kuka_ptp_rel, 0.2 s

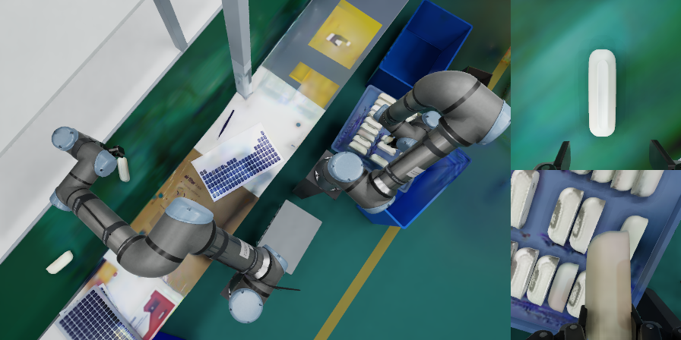R joints -187 -130 -133 -11 93 56, -163 -683 -181, 7 8 -99, -46 89 4, 38. L joints -87 -134 -64 -72 90 222, 774 210 82, 0 1 -100, 63 78 1, 72. Camera 159 39 1256, 9 -12 -99, -80 -60 0

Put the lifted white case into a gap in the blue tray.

R: PTP_REL {A1 -0.64, A2 -7.21, A3 2.29, A4 6.32, A5 -0.56, A6 7.04}
R: GRIP(0.2)
L: GRIP(72.1)
